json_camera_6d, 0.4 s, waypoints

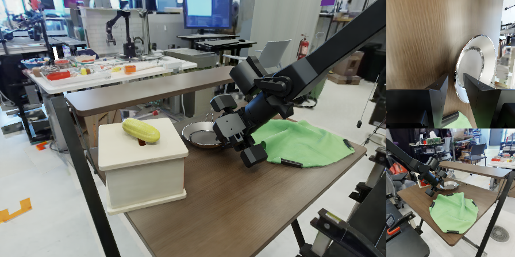R 76 37 607, -46 51 73, -43 -85 31, 24. Camera 335, 3 -89 -46
{"arm": {"position": [0.076, 0.037, 0.607], "rotation": [-0.774, 0.172, -0.609, -0.433, -0.845, 0.312], "gripper": 0.024}}

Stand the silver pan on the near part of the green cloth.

{"arm": {"position": [0.074, 0.037, 0.610], "rotation": [-0.782, 0.163, -0.602, -0.422, -0.849, 0.319], "gripper": 0.000}}
